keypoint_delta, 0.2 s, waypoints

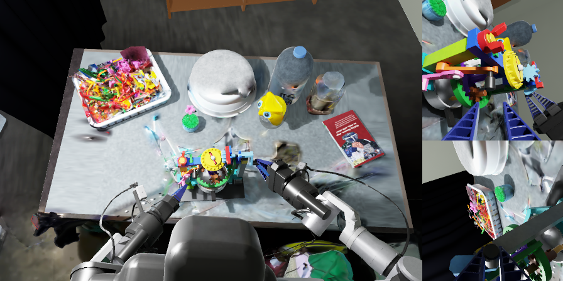R 182 1068 389, -50 45 74, 4 86 -50, 17. L -73 1050 295, 50 31 81, 49 -87 3, 29. Camera 1326, 2 91 40, 100 -2 0

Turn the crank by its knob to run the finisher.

R499502505501504497500492505 L500500500502496500498504500
